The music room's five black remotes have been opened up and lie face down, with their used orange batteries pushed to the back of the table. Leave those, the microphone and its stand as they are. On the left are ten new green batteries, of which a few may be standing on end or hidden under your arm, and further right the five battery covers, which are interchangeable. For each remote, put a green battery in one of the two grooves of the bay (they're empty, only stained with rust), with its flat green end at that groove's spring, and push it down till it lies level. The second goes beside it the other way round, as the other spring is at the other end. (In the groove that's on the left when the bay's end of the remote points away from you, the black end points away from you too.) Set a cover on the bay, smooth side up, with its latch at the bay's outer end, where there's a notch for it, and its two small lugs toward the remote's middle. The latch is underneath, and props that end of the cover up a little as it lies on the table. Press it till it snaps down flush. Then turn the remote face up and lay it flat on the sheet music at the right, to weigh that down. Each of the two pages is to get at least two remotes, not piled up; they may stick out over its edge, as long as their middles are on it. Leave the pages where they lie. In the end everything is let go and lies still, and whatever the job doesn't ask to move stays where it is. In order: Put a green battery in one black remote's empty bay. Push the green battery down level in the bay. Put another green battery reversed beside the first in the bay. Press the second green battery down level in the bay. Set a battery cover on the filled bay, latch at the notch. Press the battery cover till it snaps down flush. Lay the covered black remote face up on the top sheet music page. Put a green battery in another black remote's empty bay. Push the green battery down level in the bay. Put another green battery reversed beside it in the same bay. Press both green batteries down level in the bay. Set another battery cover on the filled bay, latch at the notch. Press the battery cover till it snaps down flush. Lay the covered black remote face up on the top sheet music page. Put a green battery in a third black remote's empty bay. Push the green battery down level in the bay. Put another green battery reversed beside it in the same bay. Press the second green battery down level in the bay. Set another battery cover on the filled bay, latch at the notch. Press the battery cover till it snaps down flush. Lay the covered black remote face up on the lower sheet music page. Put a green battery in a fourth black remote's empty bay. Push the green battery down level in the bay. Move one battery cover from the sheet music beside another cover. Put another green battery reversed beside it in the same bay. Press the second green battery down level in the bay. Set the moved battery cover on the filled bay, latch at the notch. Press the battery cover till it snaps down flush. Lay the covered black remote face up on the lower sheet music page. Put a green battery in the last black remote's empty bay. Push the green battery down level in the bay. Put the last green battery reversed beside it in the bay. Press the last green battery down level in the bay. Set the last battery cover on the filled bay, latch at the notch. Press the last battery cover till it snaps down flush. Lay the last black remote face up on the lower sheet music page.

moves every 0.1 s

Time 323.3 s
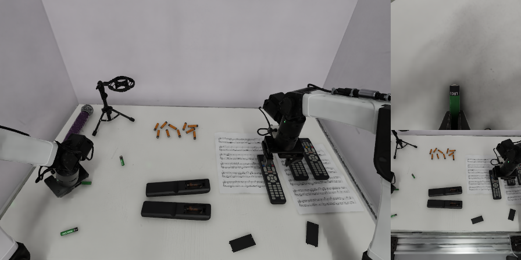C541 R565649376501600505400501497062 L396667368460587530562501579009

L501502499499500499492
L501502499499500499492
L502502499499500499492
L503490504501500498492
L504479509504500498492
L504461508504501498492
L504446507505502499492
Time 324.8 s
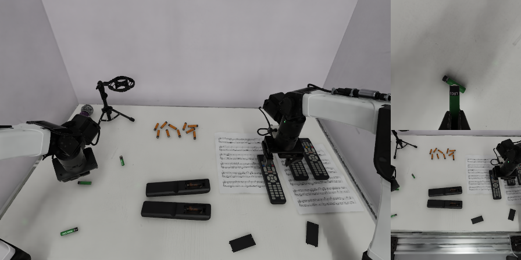C541 R565649376501600505400501497062 L413650368479591537588502547009

L541490508502529499492
L542492510502530499492
L543491512502530498492
L544489513503530498492
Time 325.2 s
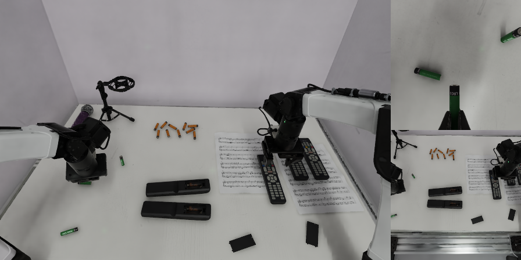C541 R565649376501600505400501497062 L424652366489593535598504520009

L546485514504530497492
L546484514505529497492
L546484514505529497492
L546485513504529497492
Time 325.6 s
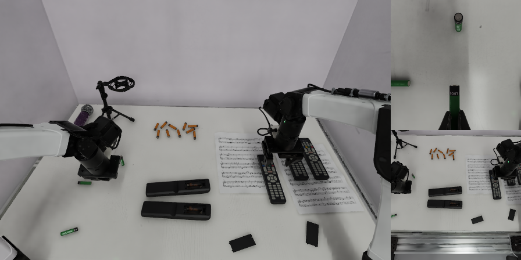C541 R565649376501600505400501497062 L435652367500594534600503492009

L546485512504529497492
L547484512504529497492
L546485510504529497492
L546485509504529497492
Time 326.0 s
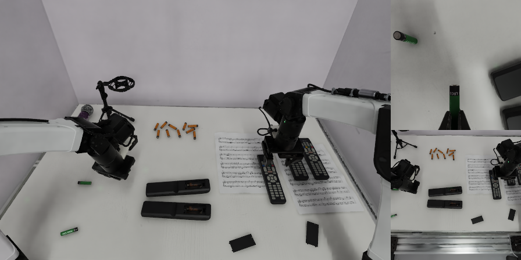C541 R565649376501600505400501497062 L446652368509595530594502465009

L545486508503530497492
L545486507503530498492
L545486506502530498492
L544487503502530499492
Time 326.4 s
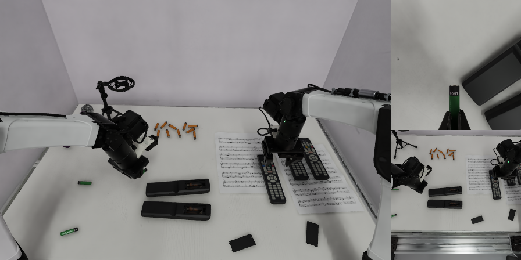C541 R565649376501600505400501497062 L458652369517595525581501441009

L543487502501530499492
L542487501501530499492
L542488500501530499492
L542488499501530500492
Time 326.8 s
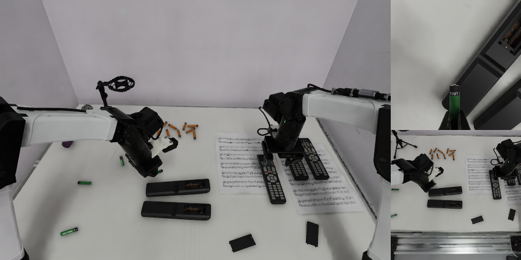C541 R565649376501600505400501497062 L469652369521596517562501421009

L542488498501530500492
L541488498501530500492
L540488498500530500492
L539488497500530500492
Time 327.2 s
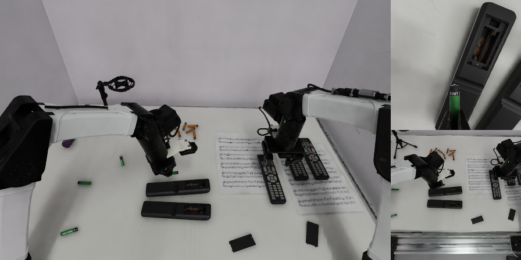C541 R565649376501600505400501497062 L481652370523597510538501407009

L538491498501528500492
L533493496501524499492
L528495496501520499492
L520493497501514498492
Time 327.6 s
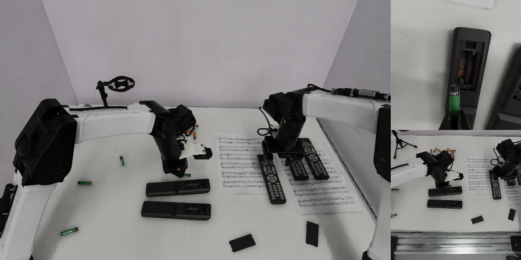C541 R565649376501600505400501497062 L489654370522597504517500401009

L516494498501510498492
L514494498501508498492
L514495498501506497492
L515496498501506497492
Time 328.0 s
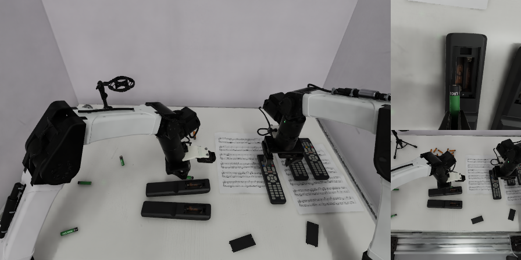C541 R565649376501600505400501497062 L491656369521598501510499401009

L514496498501505497492
L515495499501505497492
L514493500501504496492
L513492500501502496492
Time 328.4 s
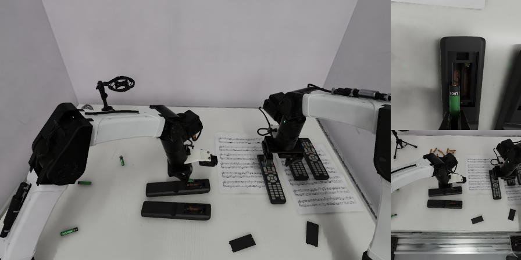C541 R565649376501600505400501497062 L492659369520598500507498400009

L511490500501501496492
L511489500501500496492
L511488500501500496492
L511488500502500496492
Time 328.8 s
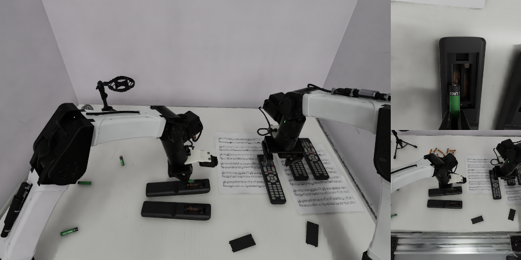C541 R565649376501600505400501497062 L493659369520598499507498400009

L511487500502500496492
L510487500502500496492
L509488500501500496492
L507490501501500497492
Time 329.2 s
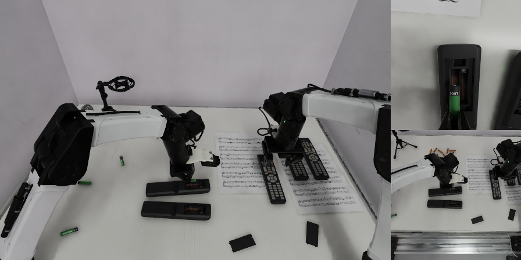C541 R565649376501600505400501497062 L495658369522598500506498400009

L504492502
L501494501
L500497500
L499498499
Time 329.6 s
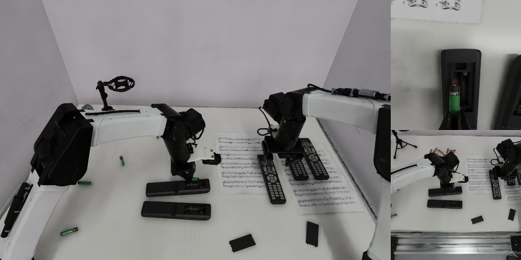C541 R565649376501600505400501497062 L495657369523597500507499400009

L499498499
L499498499
L499498500
L499498500
L499498499
L499498500
L499498500
L499498500
hold
L500499499500501499492
L500501499500502499492
L501506499
L502511499
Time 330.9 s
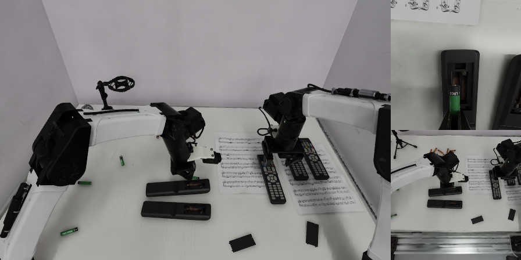C541 R565649376501600505400501497062 L496656369524597500507499400009

L502513499
L503515500499502500492
L504517500
L504519500498502500492
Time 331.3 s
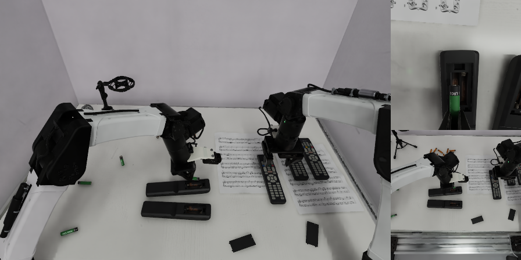C541 R565649376501600505400501497062 L496656369524597500506499400009

L504520500
L503522500
L503522500
L502522500
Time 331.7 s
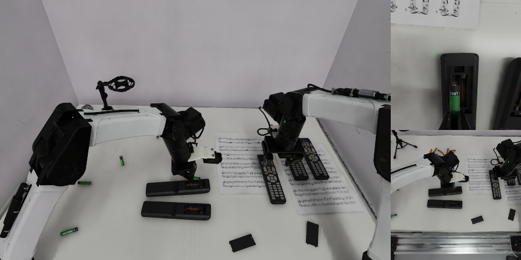C541 R565649376501600505400501497062 L497656369526597500506499400009

L501522500498502502492
L501522500498502502492
L501522500498502502492
L500520500498501502492
